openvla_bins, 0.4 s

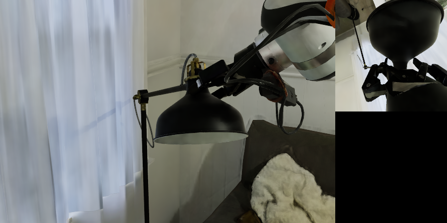R 74 -34 923, -75 48 45, -58 -14 -81, 88. Camera 801, 0 -96 -26

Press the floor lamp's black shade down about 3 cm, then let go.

128 128 128 128 128 128 255
